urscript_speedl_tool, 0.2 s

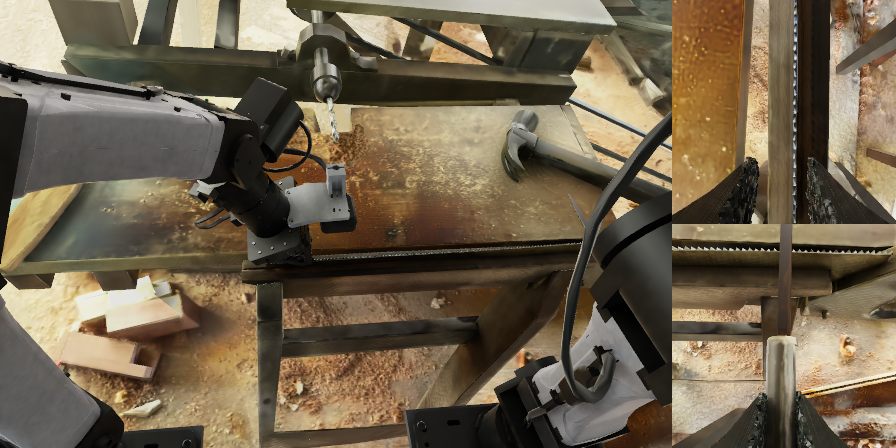R 394 521 257, -9 80 60, 99 1 13, 15. L -17 534 327, 42 91 5, 12 -1 -99, 27. Camera 585, 4 82 57, 100 -5 0

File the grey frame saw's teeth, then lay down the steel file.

speedl(in_tool([0.000, 0.000, 0.000, 0.00, 0.00, 0.00]), a=5) # right
rq_move(255) # right
speedl(in_tool([-0.005, 0.000, 0.010, 0.01, 0.00, 0.00]), a=5) # left
rq_move(195) # left
